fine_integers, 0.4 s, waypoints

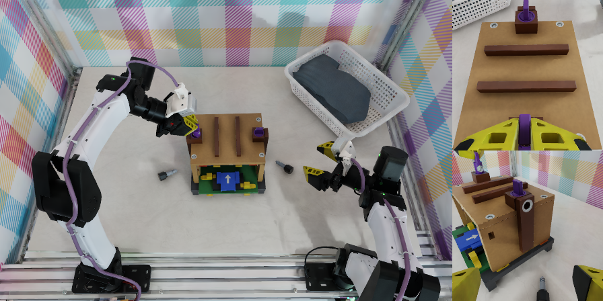R 261 -227 190, 59 78 -21, 80 -60 1, 68. L 345 85 228, 1 -79 -61, -100 0 -2, 8. Camera -159 -6 967, 50 1 -87, -1 -100 -1
26065,-22705,18956,-18691,-9379,-15089,6808,34506,8461,22836,16707,-16853,8415,764

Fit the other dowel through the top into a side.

26071,-22696,18955,-18698,-9384,-15076,6920,34765,8656,23203,16993,-16927,8173,0
